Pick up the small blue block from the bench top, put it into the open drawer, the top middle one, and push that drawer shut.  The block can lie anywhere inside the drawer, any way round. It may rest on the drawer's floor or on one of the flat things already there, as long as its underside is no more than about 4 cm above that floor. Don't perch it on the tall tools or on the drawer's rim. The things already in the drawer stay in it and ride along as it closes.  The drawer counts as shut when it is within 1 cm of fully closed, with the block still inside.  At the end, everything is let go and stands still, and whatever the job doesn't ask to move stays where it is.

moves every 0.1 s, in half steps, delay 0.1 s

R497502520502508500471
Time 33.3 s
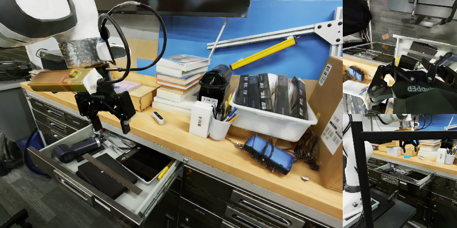C528 R464565339518598495408518535085e389458249

R494504540504516501471
R490508569508528503475
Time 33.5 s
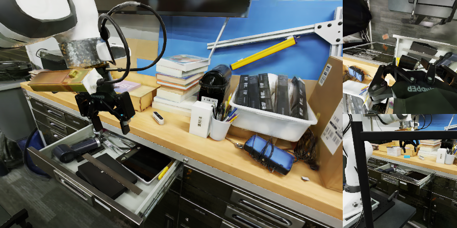C528 R464565340518598495409518537071e390458250

R487510595510536503485
R489512593509534505495
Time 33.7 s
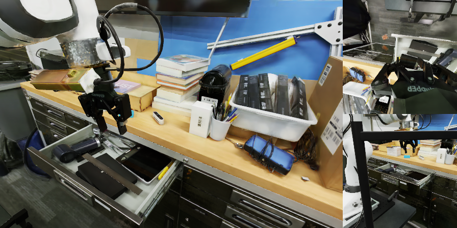C528 R463565345517598496412517544056e391457253

R490514598509536505500
R490516602511538506500
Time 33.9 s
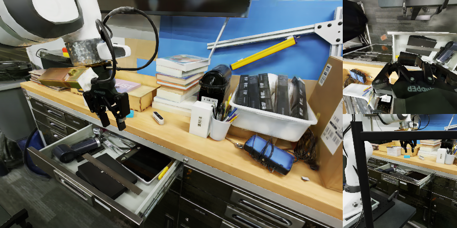C528 R462566351516599497416515551056e393457257

R491512592509534505500
R490512598509536505500
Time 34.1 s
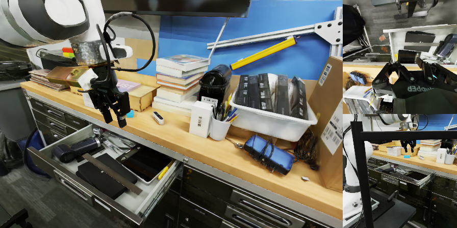C528 R461567357515599498420513559056e396457262

R490512602511538506500
R491510594509536505500
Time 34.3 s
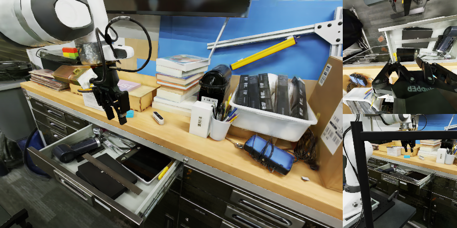C528 R460567363514599499425511566056e398457266

R488512597509536505500
R488514601511540506500
